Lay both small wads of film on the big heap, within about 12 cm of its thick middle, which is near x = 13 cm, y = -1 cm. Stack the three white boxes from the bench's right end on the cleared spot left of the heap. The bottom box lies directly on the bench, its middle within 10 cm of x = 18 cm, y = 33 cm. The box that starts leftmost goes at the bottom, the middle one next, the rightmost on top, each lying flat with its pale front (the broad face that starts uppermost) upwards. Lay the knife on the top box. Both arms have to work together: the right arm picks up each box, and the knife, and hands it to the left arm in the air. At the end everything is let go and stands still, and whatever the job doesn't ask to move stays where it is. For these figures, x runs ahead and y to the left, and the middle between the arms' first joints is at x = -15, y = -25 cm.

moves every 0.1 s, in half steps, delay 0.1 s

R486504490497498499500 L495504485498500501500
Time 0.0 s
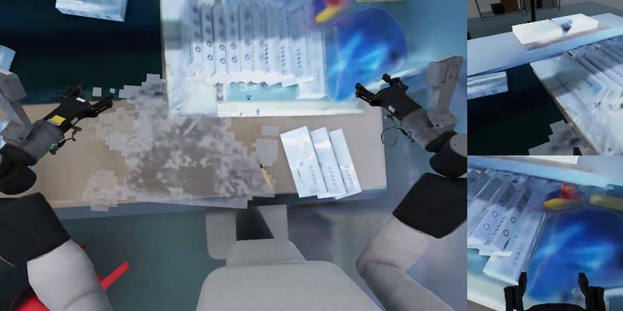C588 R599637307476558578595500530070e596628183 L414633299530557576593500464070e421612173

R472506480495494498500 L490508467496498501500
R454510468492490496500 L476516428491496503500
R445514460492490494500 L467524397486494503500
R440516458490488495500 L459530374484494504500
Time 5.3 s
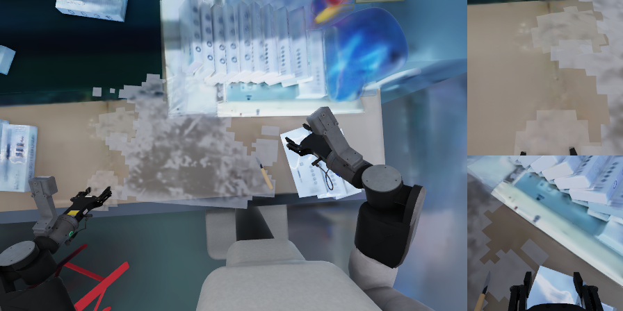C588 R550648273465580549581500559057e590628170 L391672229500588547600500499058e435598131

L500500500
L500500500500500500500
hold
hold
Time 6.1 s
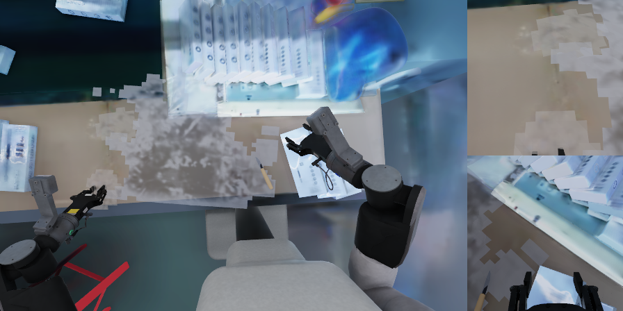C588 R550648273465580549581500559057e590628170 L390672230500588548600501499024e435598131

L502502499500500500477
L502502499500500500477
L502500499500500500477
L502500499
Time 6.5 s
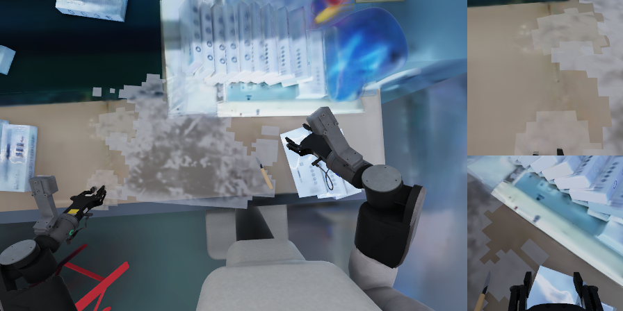C588 R550648273465580549581500559057e590628171 L390672230500588548600501499024e435598131

L502502499
L502502499
L502500499
R494508513500496500489 L504486501
R489516523498494501489 L507470502
R485524535498494501478 L524434508500504500490
R481528541500492500483 L540408516502508499490
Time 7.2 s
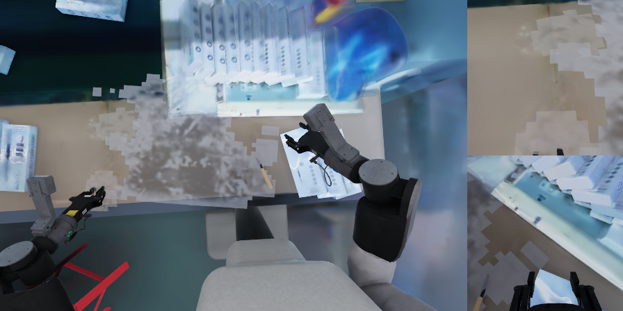C588 R549650275463580547579500561045e590628173 L392669229500588547600500500024e435597131

R479530543499492498474 L579428531503524501490
R479530543499492498483 L610462539501536502490
R483546536500494500482 L631486540500542500490
R487566528500496500490e484502508 L633492539500542500490
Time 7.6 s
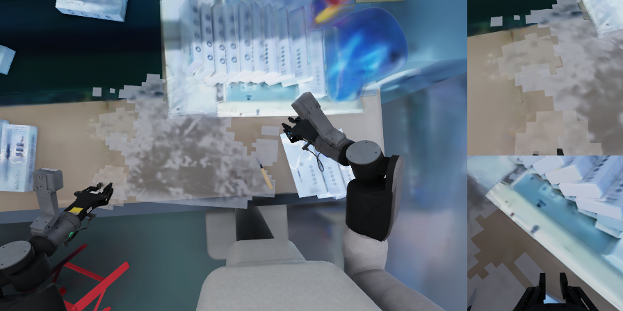C588 R545657283462581545576500566016e588630180 L408658235508588547599500483024e433593129

R499568498498498501495e493498479 L636494541500542500490
R510558473 L634494543502544499490
R517534447 L633492546502544499490
R520514431 L633492544502544499490
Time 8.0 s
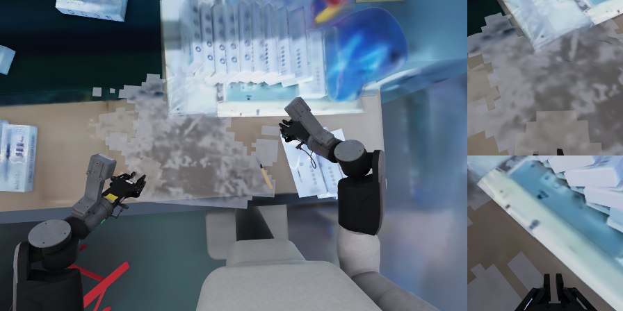C588 R545668282461581544574500567007e585629175 L434658242521588542590500455024e426592135

R524504425 L633490544502544499490
R526506425 L633490544502544499490
R524508436 L631490546504544501490
R520508448 L631490546504542501490
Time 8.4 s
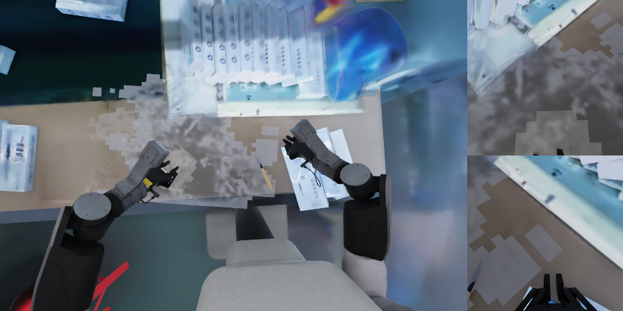C588 R548668269460580544574500567007e586626162 L461657250533588533573499431024e415595150

R512492474502506506500e510482462 L605504539502532499490
R504478494507510513500e503486471 L581518535504524499490
R501444510515516524500 L546526522502512499490
R499416515520524538500 L527526510
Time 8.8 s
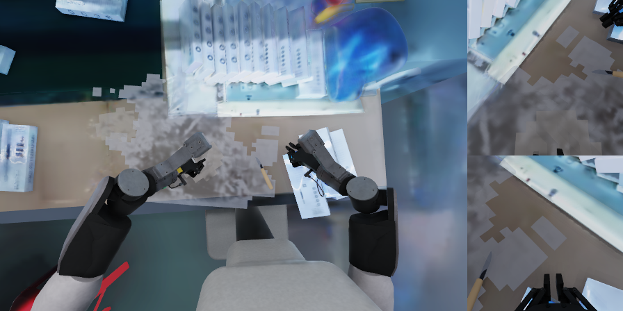C588 R549664265456576549577503564007e586621152 L479660256539588527558499418024e412602168

R516422479515530548500 L508516506502500499514
R532440440507532550500e450420395 L503504503502500499512
R551474394495530546509e471392383 L496486506501500502514e488488508
R558496371488524543509 L490472508501500502505e483482512
